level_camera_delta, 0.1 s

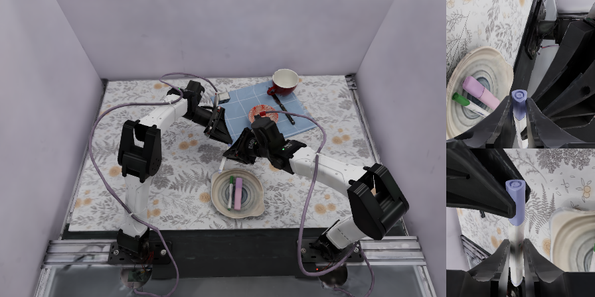R -2 801 465, -65 59 48, 64 76 -8, 11. L 2 794 515, 90 35 -27, 26 -91 -31, 12. Camera 943, -2 86 52, 100 3 0

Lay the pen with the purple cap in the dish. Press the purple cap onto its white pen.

R505496512503505500489 L496500493500500503488
